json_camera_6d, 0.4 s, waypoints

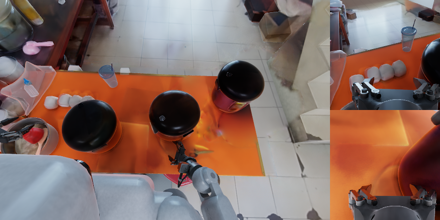R 35 225 859, -41 -16 90, 27 -96 -5, 88. L -644 54 678, 29 -47 83, 92 38 -11, 89. Camera 931, 2 -38 -92
{"right": {"position": [0.035, 0.225, 0.859], "rotation": [-0.869, -0.223, -0.441, 0.271, -0.961, -0.048], "gripper": 0.088}, "left": {"position": [-0.644, 0.054, 0.678], "rotation": [0.269, -0.797, -0.541, 0.917, 0.383, -0.108], "gripper": 0.089}}

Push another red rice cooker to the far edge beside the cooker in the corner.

{"right": {"position": [0.039, 0.208, 0.862], "rotation": [-0.869, -0.223, -0.442, 0.275, -0.960, -0.055], "gripper": 0.089}, "left": {"position": [-0.644, 0.054, 0.678], "rotation": [0.269, -0.797, -0.541, 0.917, 0.383, -0.108], "gripper": 0.089}}
